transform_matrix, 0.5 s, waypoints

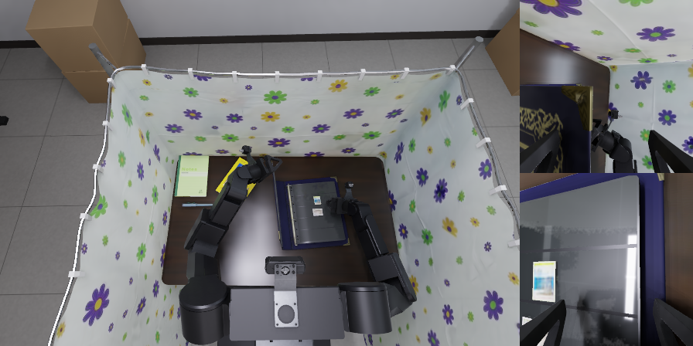R 421 -278 30, 44 35 -82, 8 -93 -35, 69. L 492 3 287, 46 -76 -45, 4 -49 87, 71. Camera 26 51 1289, 40 1 -92, -1 -100 -1
right matrix: 0.892 0.080 0.444 0.421 -0.091 -0.932 0.350 -0.278 0.442 -0.353 -0.825 0.030; gripper: 0.069
left matrix: 0.887 0.039 0.461 0.492 0.418 -0.492 -0.763 0.003 0.197 0.870 -0.453 0.287; gripper: 0.071

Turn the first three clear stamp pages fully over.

right matrix: 0.893 0.081 0.443 0.420 -0.092 -0.930 0.356 -0.277 0.440 -0.358 -0.823 0.038; gripper: 0.070
left matrix: 0.886 0.039 0.461 0.492 0.419 -0.492 -0.763 0.003 0.197 0.869 -0.453 0.287
